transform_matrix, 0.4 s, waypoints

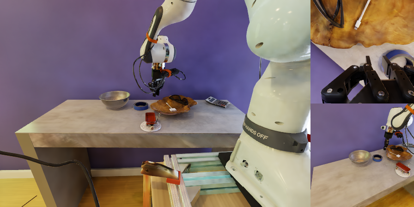R 616 226 86, 9 7 -99, -70 72 -2, 28. Camera -288 311 387, 92 -8 -37, -9 -100 0
matrix: -0.713 -0.696 0.092 0.616 -0.693 0.718 0.066 0.226 -0.112 -0.017 -0.994 0.086; gripper: 0.028

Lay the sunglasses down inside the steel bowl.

matrix: -0.672 -0.721 0.170 0.591 -0.707 0.693 0.142 0.099 -0.220 -0.025 -0.975 0.132
